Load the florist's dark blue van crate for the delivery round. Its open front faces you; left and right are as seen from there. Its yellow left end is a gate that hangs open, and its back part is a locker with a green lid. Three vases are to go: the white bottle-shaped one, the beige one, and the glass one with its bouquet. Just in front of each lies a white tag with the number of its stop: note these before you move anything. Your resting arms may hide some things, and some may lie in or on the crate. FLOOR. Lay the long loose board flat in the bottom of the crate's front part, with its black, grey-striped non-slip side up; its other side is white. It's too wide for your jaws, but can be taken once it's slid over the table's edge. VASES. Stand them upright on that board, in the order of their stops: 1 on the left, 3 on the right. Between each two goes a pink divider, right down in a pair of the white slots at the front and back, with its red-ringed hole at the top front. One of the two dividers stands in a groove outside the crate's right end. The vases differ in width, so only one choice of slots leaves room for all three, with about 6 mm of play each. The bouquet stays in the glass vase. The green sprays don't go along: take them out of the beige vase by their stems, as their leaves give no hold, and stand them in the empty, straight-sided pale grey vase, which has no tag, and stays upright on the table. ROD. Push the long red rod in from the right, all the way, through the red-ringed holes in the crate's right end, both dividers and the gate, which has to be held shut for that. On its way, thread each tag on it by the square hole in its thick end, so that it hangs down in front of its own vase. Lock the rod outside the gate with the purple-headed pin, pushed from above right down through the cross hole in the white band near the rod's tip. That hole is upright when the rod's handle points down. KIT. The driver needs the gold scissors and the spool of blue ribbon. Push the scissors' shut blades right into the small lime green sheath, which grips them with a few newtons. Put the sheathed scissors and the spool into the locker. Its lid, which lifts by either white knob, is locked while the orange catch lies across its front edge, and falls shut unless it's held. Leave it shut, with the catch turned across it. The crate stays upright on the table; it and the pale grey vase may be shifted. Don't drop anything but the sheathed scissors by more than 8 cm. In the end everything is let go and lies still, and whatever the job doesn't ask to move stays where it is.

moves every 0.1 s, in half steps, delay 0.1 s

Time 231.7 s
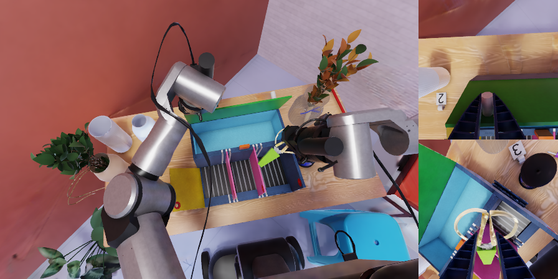C568 R554662307494593535568530433029e625589280 L481659342495593535599500516016e460603259

L499498510494500500500
L498498506
hold
hold
hold
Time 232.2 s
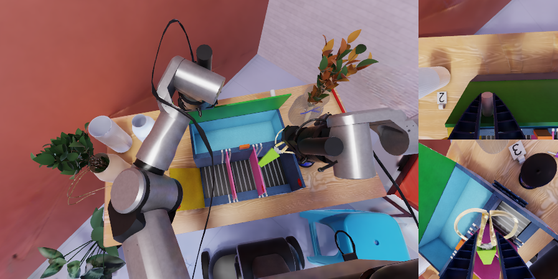C568 R554662307494593535568530433029e624589280 L481659343495594532599500516016e464601261

hold
R493502502e497502501
R477504512496506505490e486506506
R455508524493512510490e471512512
R435510534491516516490e457516516
R419512540488520519490e444518518
R411514544486524519490e434520517
